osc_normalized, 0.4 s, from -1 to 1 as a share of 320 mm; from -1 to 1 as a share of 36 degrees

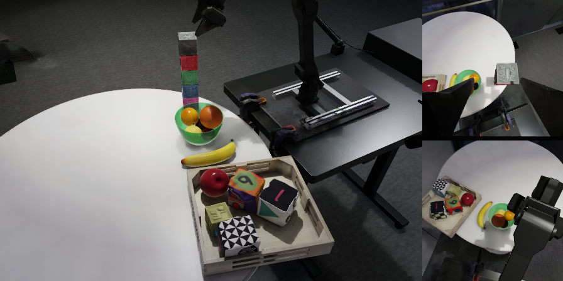R 402 -105 310, 55 -21 -81, -35 -94 1, 86. Camera 822 775 741, -35 -65 -67, -88 47 0

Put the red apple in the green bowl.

[0.005, 0.019, 0.003, 0.000, 0.000, 0.000, -1.00]
